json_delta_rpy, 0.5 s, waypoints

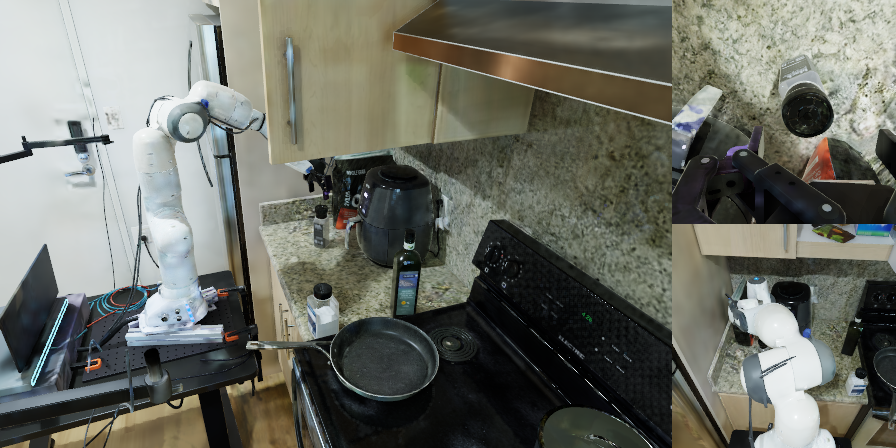R 539 183 223, 8 3 -100, -32 95 0, 88. Camera 75 -1266 920, 30 83 -47, 94 -35 0

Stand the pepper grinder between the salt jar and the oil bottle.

{"arm": {"position": {"x": 1.4, "y": -2.3, "z": -38.9}, "rotation": {"roll": 0.3, "pitch": -0.1, "yaw": 0.0}, "grip": 0.92}}
